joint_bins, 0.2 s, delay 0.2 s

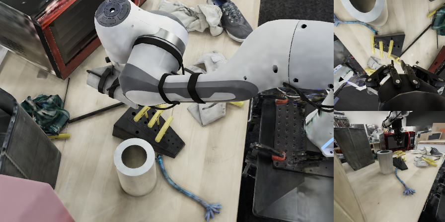R joints 81 39 -80 -108 30 108 98, 566 98 172, -6 -16 -98, 94 -33 0, 30. Camera 393 650 1026, 9 -50 -86, -98 -18 -1

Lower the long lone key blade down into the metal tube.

118 110 136 112 125 154 85 94
